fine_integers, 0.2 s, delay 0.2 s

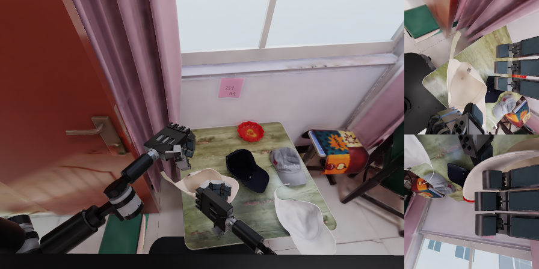R 383 -100 286, 59 -71 -38, -80 -49 -34, 0, tips -114 -75 122, -87 -82 106, -57 -91 105, -34 -107 99. L 473 64 423, -21 -16 -96, 97 12 -23, 55, tips -112 62 134, -117 124 136, -93 143 135, -70 162 127. Base. Camera 43 -2 1076, 66 1 -75, 1 -100 0
38338,-9974,28566,19534,-14087,15552,0,-11442,-7470,12197,-8718,-8207,10627,-5698,-9071,10541,-3392,-10696,9855,47251,6429,42270,-20095,-23025,4004,5548,-11152,6166,13372,-11720,12377,13630,-9298,14315,13469,-6951,16225,12707,0,0,0

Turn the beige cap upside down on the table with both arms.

38893,-10494,26875,19580,-13938,15446,0,-11376,-7458,12218,-8749,-8249,10652,-5747,-9131,10526,-3400,-10710,9866,45489,7359,43085,-20008,-23059,3977,5459,-11154,6176,13365,-11762,12430,13651,-9302,14321,13470,-6944,16216,12705,2,-6,2
